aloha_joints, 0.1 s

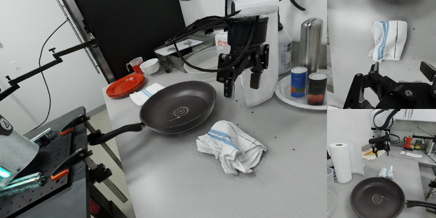R joints -25 49 9 -87 -17 121 72, 602 -223 165, -26 -3 -97, 95 16 -26, 85. Camera 347 -533 429, 17 84 -52, 86 -38 -34
[-0.444, 0.848, 0.151, -1.520, -0.299, 2.109, 1.259, 1.00]

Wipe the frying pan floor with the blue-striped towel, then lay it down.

done
